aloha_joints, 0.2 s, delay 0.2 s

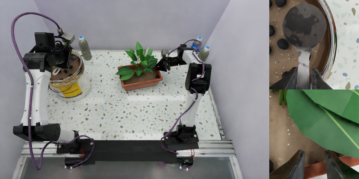R joints -8 123 98 -59 -70 -94, 445 -210 120, 15 93 -33, 98 -10 15, 20. L joints -4 80 103 -65 4 18, 337 284 337, 73 -11 -67, -31 -93 -18, 12. Camera -204 10 951, 50 -6 -86, -8 -100 2
[-0.062, 1.394, 1.801, -1.138, 0.070, 0.313, 0.14, -0.131, 2.150, 1.703, -1.038, -1.225, -1.632, 0.23]

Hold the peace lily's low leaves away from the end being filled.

[0.114, 1.658, 2.111, -1.334, 0.193, 0.401, 0.01, -0.131, 2.150, 1.703, -1.038, -1.225, -1.632, 0.24]
